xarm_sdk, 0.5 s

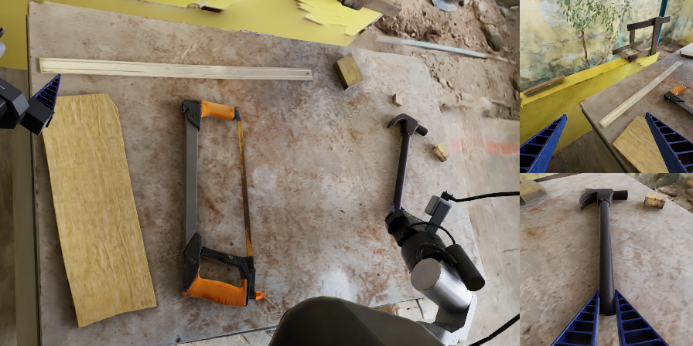R 534 -512 14, 83 -10 -55, -11 -99 1, 21. L 438 313 204, 92 -27 -27, -28 -96 -1, 103. Camera 66 238 861, 42 -38 -83, 15 -87 47
right.set_servo_cartesian([534.5, -512.4, 13.6, 179.4, -56.3, -5.9])
right.set_gripper_position(173)
left.set_servo_cartesian([438.1, 312.6, 204.5, -178.0, -74.5, -18.4])
left.set_gripper_position(850)

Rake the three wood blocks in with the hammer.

right.set_servo_cartesian([559.6, -521.4, 17.4, 179.3, -57.4, -10.4])
right.set_gripper_position(0)
